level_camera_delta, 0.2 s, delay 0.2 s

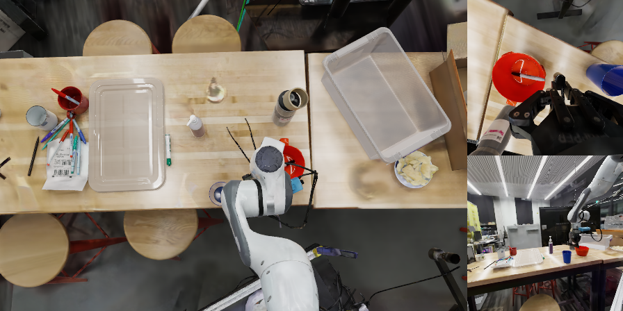R 88 1271 115, 1 100 -2, -91 0 -41, 22. Camera 1401, 0 99 14, 100 0 0

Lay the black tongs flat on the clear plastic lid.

R436515520500543500478
